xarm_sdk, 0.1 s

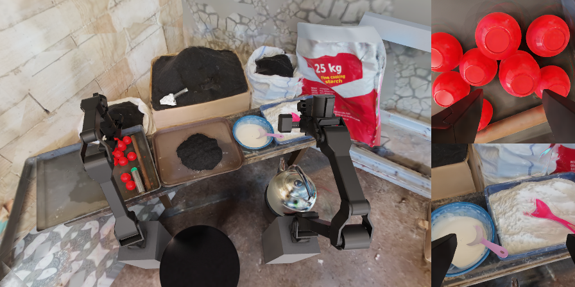R 348 -304 281, 77 1 -64, 1 -100 -1, 86. L 410 442 71, -2 0 -100, 100 -5 -2, 46. Camera -169 16 948, 53 -2 -85, -3 -100 0
right.set_servo_cartesian([347.8, -303.8, 281.2, -179.3, -50.0, -0.1])
right.set_gripper_position(850)
left.set_servo_cartesian([410.3, 442.1, 71.2, -179.1, 0.0, 87.4])
left.set_gripper_position(451)

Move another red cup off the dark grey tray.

right.set_servo_cartesian([347.7, -303.8, 281.4, -179.3, -50.0, 0.0])
left.set_servo_cartesian([388.4, 436.4, 68.6, -179.0, 0.1, 84.9])
left.set_gripper_position(458)
